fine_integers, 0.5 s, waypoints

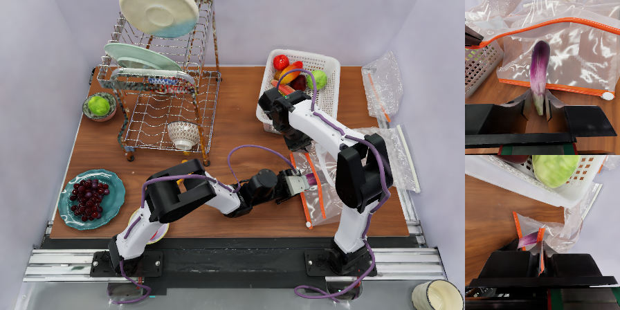R 320 -224 125, 27 -47 -84, 15 -84 52, 2. L 240 -196 30, 39 -87 -31, -91 -32 -25, 26. Camera -171 13 954, 49 -1 -87, 0 -100 1
32012,-22410,12508,25836,2913,2996,214,23972,-19592,2984,16738,-14314,14442,2606

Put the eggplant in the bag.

32486,-24462,10974,25963,3036,2982,0,23645,-18592,2300,16844,-14322,14262,0
